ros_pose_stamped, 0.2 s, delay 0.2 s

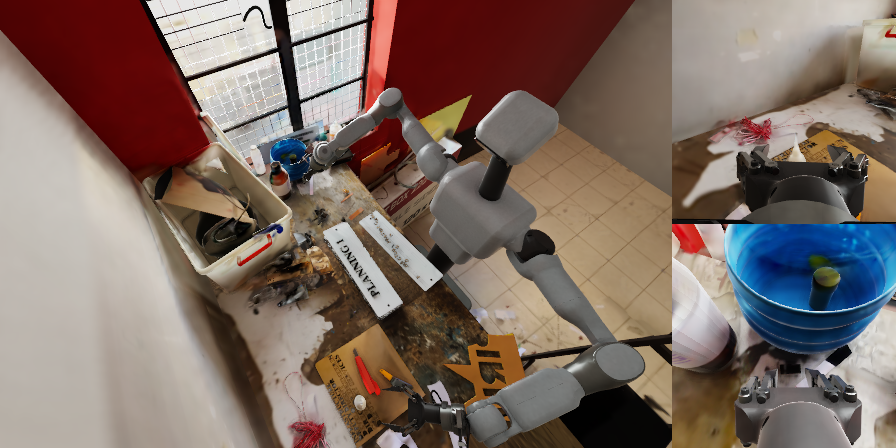R 377 -688 26, 17 -41 -90, -92 -39 0, 42. L 653 326 149, 71 -57 -42, -63 -78 0, 88. Camera 762 227 1193, -27 -44 -86, -85 53 0
right_pose: {position: {x: 0.3769, y: -0.6876, z: 0.0256}, orientation: {x: 0.811, y: -0.540, z: 0.189, w: 0.125}}
right_gripper: {position: 0.0418}
left_pose: {position: {x: 0.6531, y: 0.3260, z: 0.1487}, orientation: {x: 0.796, y: -0.279, z: 0.506, w: 0.179}}
left_gripper: {position: 0.0880}

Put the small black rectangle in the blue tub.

right_pose: {position: {x: 0.3805, y: -0.6923, z: 0.0132}, orientation: {x: 0.812, y: -0.539, z: 0.188, w: 0.123}}
right_gripper: {position: 0.0364}
left_pose: {position: {x: 0.6530, y: 0.3258, z: 0.1487}, orientation: {x: 0.797, y: -0.279, z: 0.505, w: 0.178}}
left_gripper: {position: 0.0894}
